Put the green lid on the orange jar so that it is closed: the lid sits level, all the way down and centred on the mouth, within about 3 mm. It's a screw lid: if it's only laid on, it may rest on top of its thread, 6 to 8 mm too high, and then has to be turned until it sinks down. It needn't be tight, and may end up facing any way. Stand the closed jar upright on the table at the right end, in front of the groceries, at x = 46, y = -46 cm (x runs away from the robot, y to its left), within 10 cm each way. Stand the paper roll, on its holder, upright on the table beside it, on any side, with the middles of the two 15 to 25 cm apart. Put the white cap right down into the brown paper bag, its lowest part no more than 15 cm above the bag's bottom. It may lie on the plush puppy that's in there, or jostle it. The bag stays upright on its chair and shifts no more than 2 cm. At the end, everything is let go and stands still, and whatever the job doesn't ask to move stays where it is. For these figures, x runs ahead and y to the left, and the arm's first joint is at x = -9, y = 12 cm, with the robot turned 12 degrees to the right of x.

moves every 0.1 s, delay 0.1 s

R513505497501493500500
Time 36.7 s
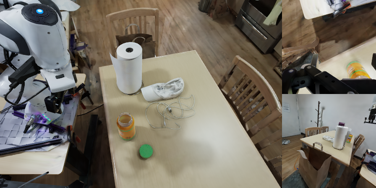C555 R426640336483598495524509597088e329574388

R525511494501487500500
R537516491502481499500
R544518488502479499500
R546518486503478500500
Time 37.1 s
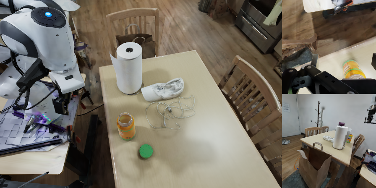C555 R432643336484599494512508599088e332573386

R547516484502477500500
R547515484502477500500
R547515484502477499500
R547515485502477499500
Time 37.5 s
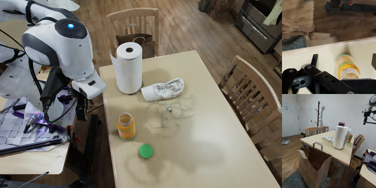C555 R444649333486599493489506599088e343570382

R547515485503477499500
R548515486503477499500
R549515486503477499500
R549515487503477499500
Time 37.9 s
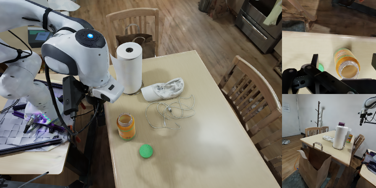C555 R458655329488599491463504593088e356569379

R550515487504477499500
R550515487504478499500
R550516486503478499500
R549517486503477499500
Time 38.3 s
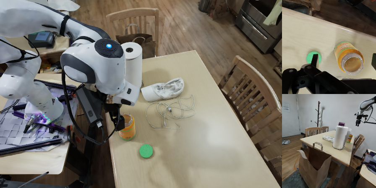C555 R471661327490599492443501582088e368570377

R549519487503476499500
R547522487503475498500
R546524488503474498500
R543527488503474498500
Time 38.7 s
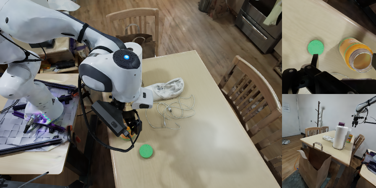C555 R483668325492599493424499565088e380572376

R541529489503475498500
R537532490503476498500
R534534490503476498500
R530537492503476498500
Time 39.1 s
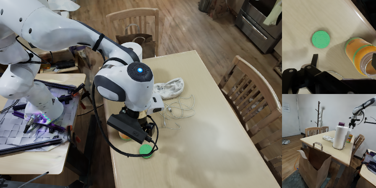C555 R492678323494600494410498544088e391576375

R527539494503477498500
R524541496503477498500
R521542497503477497500
R520542497503477497500
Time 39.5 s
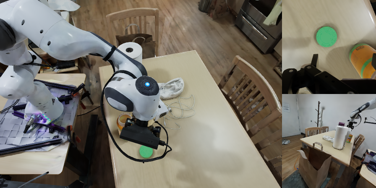C555 R497691323496600495402497521088e399580374

R518542498503477497500
R514528498503484497500
R512526498503486497500
R511522498503486497500
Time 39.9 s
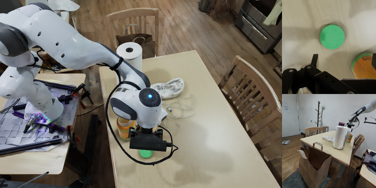C555 R500702323496600497400497504088e405584372

R511522498503486497500
R510516498502490497500
R509514498502492497500
R509512498502492497500
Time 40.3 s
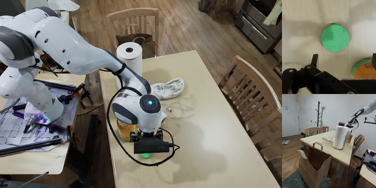C555 R501709323497600498400497492088e408586371

R508511498502492497500
R508510498502493497500
R507509498502494498500
R507509498502495498500
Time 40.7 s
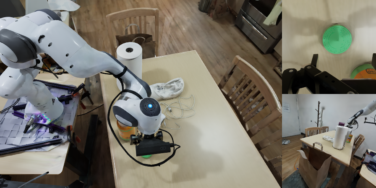C555 R501712323497600499401497484088e409588370

R508508498501495497500
R508508498501495497500
R507505498501497497500
R506502498502498497500
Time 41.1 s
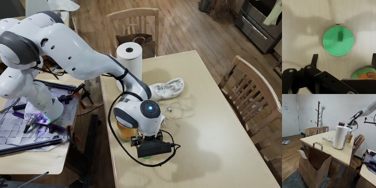C555 R501715323497600499402497480088e411589369

R506500498502499497500
R506498498501499497500
R506498498
R506498499
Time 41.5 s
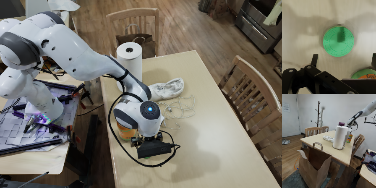C555 R501716323498600499402498479088e411589369

R505498499
R503499499
R502499499
hold
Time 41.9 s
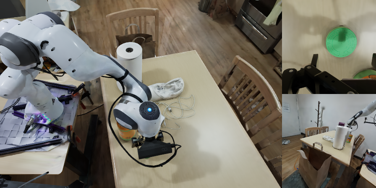C555 R503716322500600500402500478088e411589368

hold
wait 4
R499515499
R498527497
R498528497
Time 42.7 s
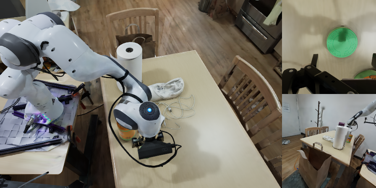C555 R503717322500600500402500478088e411590368

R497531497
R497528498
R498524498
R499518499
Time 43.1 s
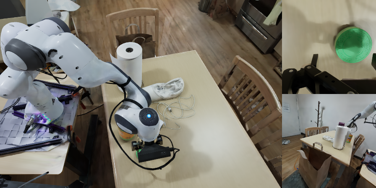C555 R502727321500600500402500479088e415594367

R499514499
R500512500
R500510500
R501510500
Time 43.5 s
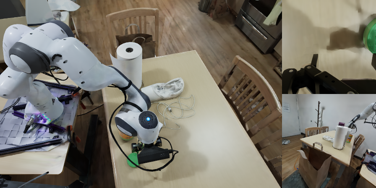C555 R502731321500600500402500479088e417596366

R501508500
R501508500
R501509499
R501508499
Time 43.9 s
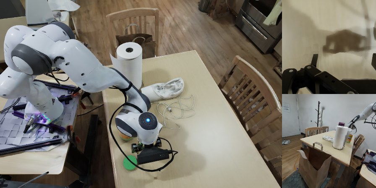C555 R502733321500600500402500479088e418597366

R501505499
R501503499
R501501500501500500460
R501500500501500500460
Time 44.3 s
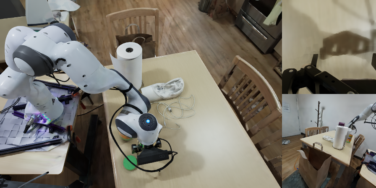C555 R502734321500600500402500479086e418598365

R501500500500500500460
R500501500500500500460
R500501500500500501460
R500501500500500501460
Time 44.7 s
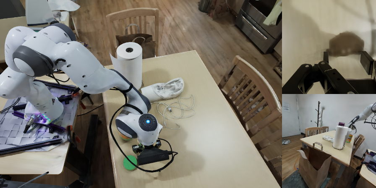C555 R502734321500600500402500479052e418598365

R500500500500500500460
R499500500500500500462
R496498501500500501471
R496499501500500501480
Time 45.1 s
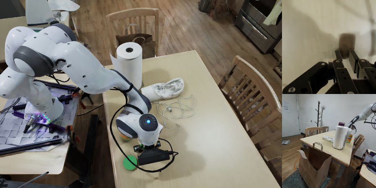C555 R503734321500600500402500479011e418598365

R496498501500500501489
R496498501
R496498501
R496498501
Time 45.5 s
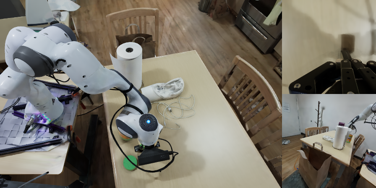C555 R503734321500600500402500479000e418598365

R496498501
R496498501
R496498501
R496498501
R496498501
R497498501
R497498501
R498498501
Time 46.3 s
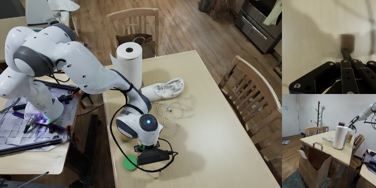C555 R502734321500600500402500479000e418598365

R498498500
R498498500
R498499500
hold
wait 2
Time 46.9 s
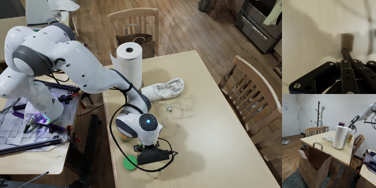C555 R502734321500600500402500478000e418597365

hold
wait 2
R499487498500504500525
R497474497500508500525
R491465493500512500540
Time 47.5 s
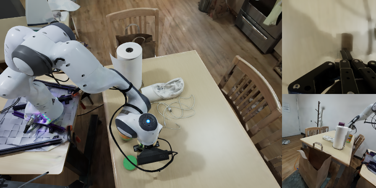C555 R502733321500600500402500480007e417597365

R484461490500514500538
R475469486500514500540
R467479483500514500534
R465489482500513500538
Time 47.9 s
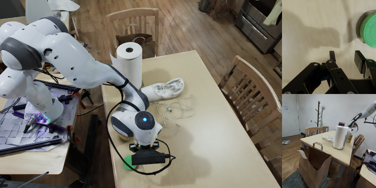C555 R498722317500600500400500493042e412591366

R468495484501512500529
R474498486501510500521
R485499491501507499512
R490499493500506498515
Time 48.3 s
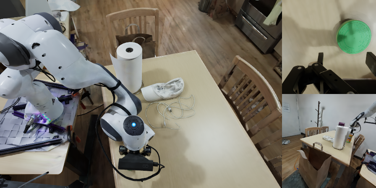C555 R488720311498600500400498504074e407588366

R493498494500505498512
R494498494500505498509
R495498493500505498500
R496498493500505497500
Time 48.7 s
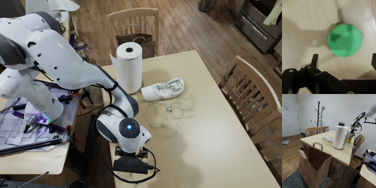C555 R484720309497600500400497508088e406586365

R496499493500504497500
R496499493500504497500
R498499493500504497500
R501499495499503497500
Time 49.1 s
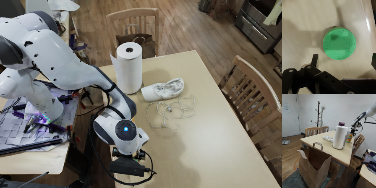C555 R481720308497600501401497511088e405586365

R504499497499502497500
R505499498499502497500
R505500498500502497500
R506500498500502497500
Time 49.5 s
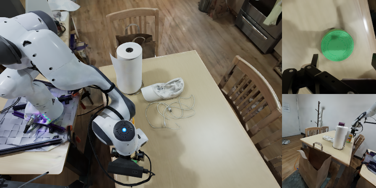C555 R480720307498600500401498512088e404585365

R505500499
R503500499
R502501500
hold
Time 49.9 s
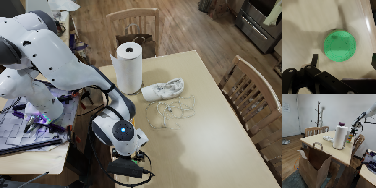C555 R481719307500600500401500514088e404585365

hold
hold
hold
hold
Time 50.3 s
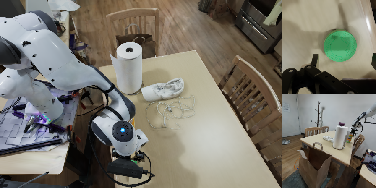C555 R481719307500600500401500514088e404585364

hold
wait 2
R500512499
R500522499
R500524498
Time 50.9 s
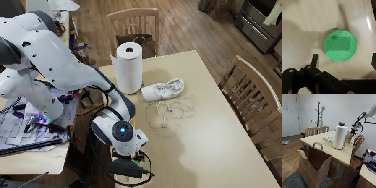C555 R481721307500600501401500514088e405586364

R501527497
R501526497
R502523497
R503519497
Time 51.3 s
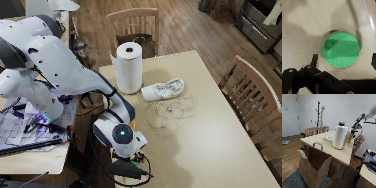C555 R481727307500600501401500515088e407588363

R503516497
R504513497
R504513497
R504511496
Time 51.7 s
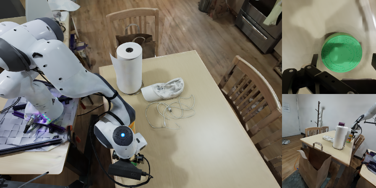C555 R481731307500600501401500515088e409590362

R504511496
R504512496
R504510496
R505508496
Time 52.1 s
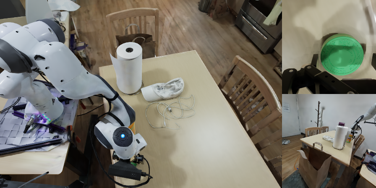C555 R480733307500600501401500515088e410591361

R505506496500498501460
R505504496500498500460
R505504496499498500460
R505504496500498500460
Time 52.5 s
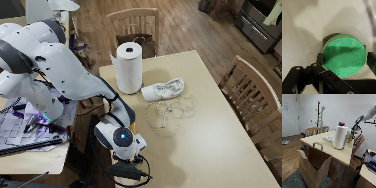C555 R480734307500600500401500514069e410591361

R505504497500499501460
R504504497500499501460
R502504498500500501460
R500504499
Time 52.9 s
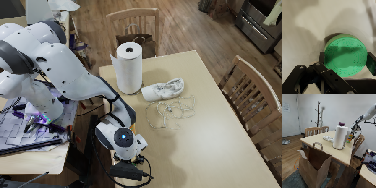C555 R482734307501600500401501513069e411592361

R499504500
R499504500
R499504500
R499504500
R499504500
R499504500
R499504500
R499504500
R499504500
R499504500
R499504500
R499504500
R499504500
R499504500
R499504500
R499504500
R499490502500502501490
R500475505500504501490
R500462509500506501490
